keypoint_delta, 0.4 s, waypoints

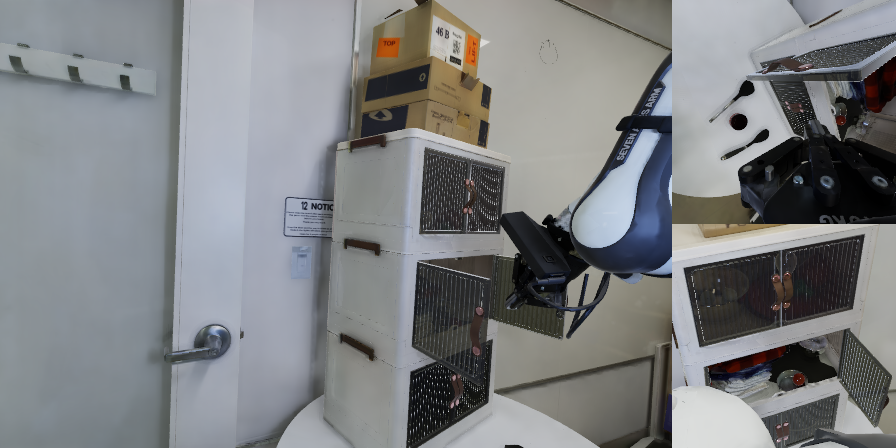R 350 161 617, -20 78 59, -10 -62 78, 0. Camera 628, 0 4 100, 100 -5 0

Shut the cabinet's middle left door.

R459481446484495502482494501
